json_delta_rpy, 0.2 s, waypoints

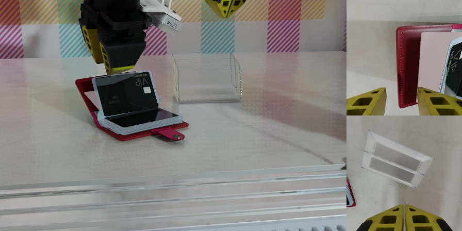R 340 -118 140, 9 4 -100, 39 -92 0, 0. L 277 64 75, 32 17 -93, -82 -45 -36, 30. Camera -373 65 197, 94 -14 -30, -14 -99 0

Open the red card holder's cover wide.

{"left": {"position": {"x": -26.2, "y": -16.0, "z": -7.3}, "rotation": {"roll": -4.8, "pitch": 9.9, "yaw": -1.4}}}
